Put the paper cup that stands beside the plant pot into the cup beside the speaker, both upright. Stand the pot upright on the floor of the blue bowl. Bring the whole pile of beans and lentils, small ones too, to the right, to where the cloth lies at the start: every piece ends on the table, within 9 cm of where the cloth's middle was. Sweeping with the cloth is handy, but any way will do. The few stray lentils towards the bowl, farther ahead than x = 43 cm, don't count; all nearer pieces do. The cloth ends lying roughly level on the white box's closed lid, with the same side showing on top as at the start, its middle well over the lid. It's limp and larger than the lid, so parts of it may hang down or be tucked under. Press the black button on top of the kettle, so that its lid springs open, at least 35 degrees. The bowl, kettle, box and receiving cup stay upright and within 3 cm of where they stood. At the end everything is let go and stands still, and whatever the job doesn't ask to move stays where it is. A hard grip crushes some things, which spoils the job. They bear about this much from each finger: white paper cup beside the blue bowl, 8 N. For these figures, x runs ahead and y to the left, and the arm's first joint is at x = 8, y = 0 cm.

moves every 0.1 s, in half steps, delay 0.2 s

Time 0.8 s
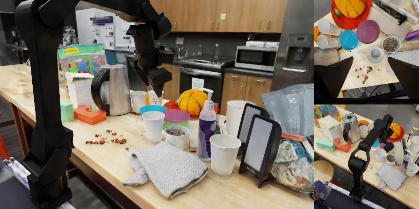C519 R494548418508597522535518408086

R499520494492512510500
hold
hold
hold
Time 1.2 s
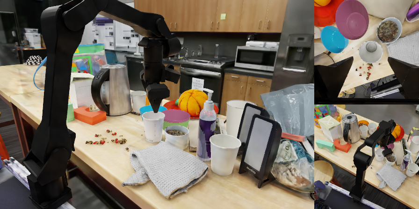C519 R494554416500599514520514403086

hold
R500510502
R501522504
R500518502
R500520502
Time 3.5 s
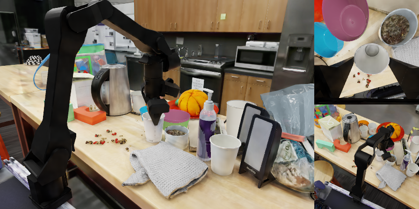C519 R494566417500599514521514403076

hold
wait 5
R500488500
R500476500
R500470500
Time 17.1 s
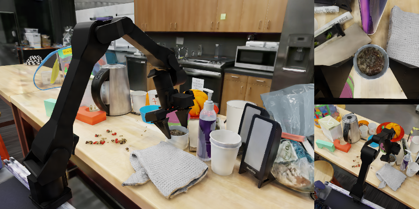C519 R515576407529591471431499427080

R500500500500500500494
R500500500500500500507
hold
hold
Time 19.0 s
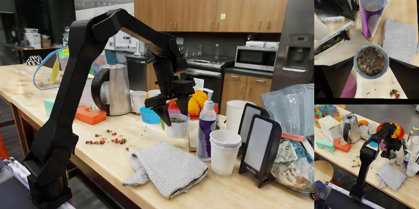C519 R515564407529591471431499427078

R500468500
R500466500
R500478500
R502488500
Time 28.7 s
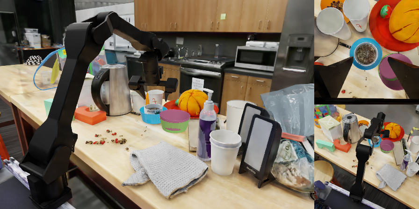C519 R497562450513592537594501465086

R532494359498572500500
R524500349500576498500
R514508342502578498500
R504512344503576495500
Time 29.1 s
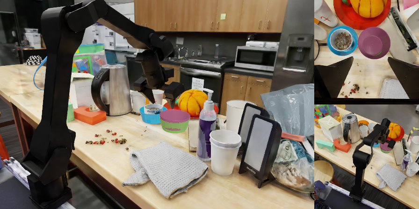C519 R503560424529592525567499425086

R493518351503574493500
R488520364502568491500
R481524381505560493500
R481522402505548493500
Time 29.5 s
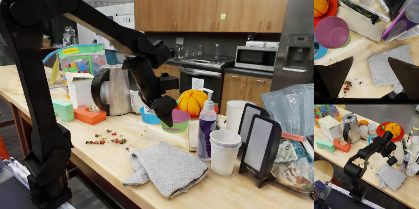C519 R503563394542590507521498402086

R484518428503536493500
R490512457501522496500
R497504484502510498500
hold
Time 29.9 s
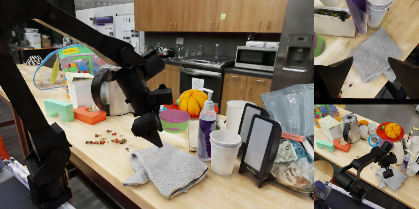C519 R500567379547588497494500400086

hold
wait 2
R500510500500500500494
R498522498500500500494
R498520498500500500488
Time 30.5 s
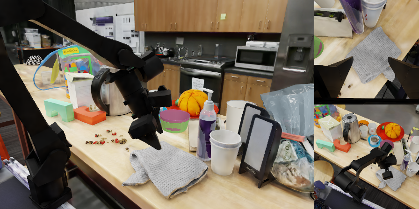C519 R500567379547588497493500400081

R500520500500500500488
R500522500
R498524498
R498520498
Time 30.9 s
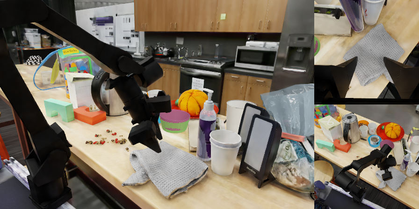C519 R499571379547588497493500400067

R500518500
R500520500
R500520500
R498520498
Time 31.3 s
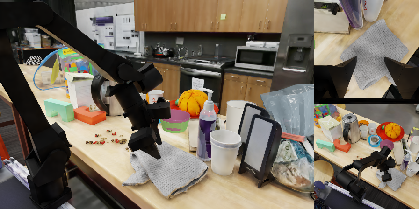C519 R499576379547588497493500400068

R500518500500502500500
R500520500
R500512500
R498504500
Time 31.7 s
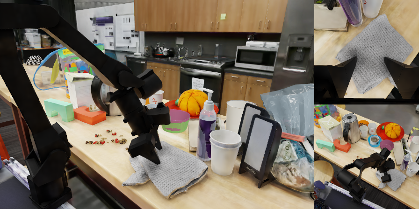C519 R499579379547588497493500400068

R498502498498500500494
R500500500500500500494
R500502500500500502488
R498502498500500502488
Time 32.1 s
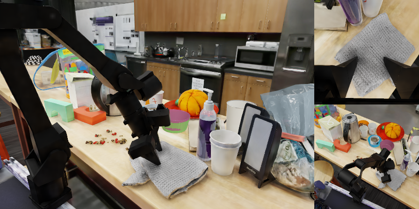C519 R499580379548588497493500400061

R500500500500500500488
R500500500500500500488
R500500500500500500488
R500500500500500500488
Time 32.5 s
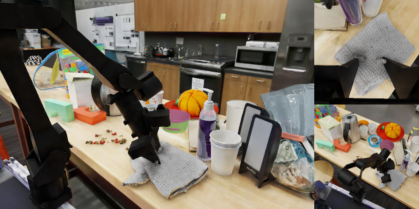C519 R499580379547588497492500400054

R500500500500500500494
R500500500500500500494
R502490498510500508494
R503478495520500517504
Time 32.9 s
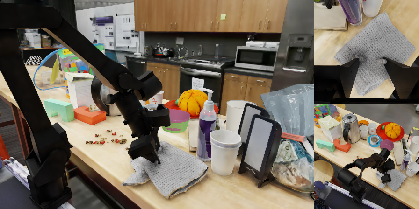C519 R499580379547588497493500400053

R504480499517498513500
R504480499514498511500
R504476497517500513500
R506476499516500511500
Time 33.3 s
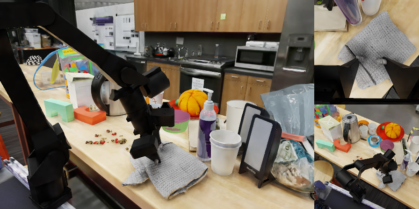C519 R499577378539592505492509401053

R502476502509500506500
R502470502
R500466502504500501500
R500468502
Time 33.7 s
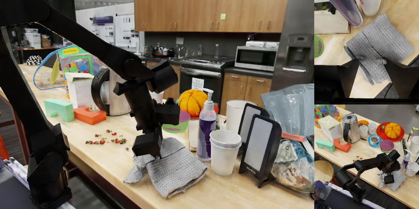C519 R500572377532594513491516402053

R500470502502500502500
R500468502502500502500
R500468502
R500468502504498501500
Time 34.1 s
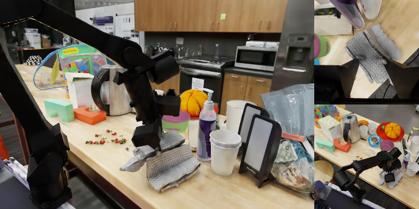C519 R499566377531594514490518402053

R500468502
R500466502
R500470502502500500500
R500470502
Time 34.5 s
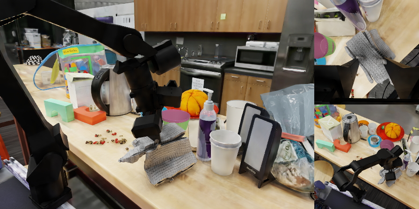C519 R499560378530594516491520402053

R500468502502502502500
R501466504
R500468502502500502500
R500468502
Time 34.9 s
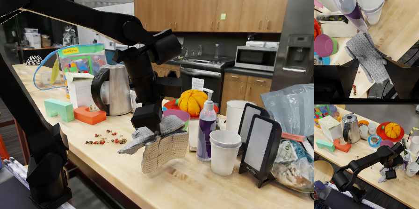C519 R499554378529594517490520403053

R500470502
R500482502
R500494502
hold
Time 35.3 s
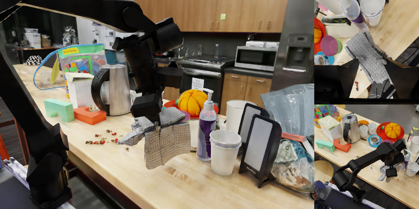C519 R499549378528594518490521403053

hold
hold
hold
hold
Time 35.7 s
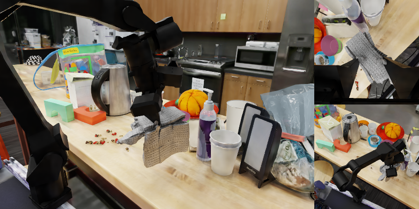C519 R499549378528594518490521403053

hold
hold
hold
hold
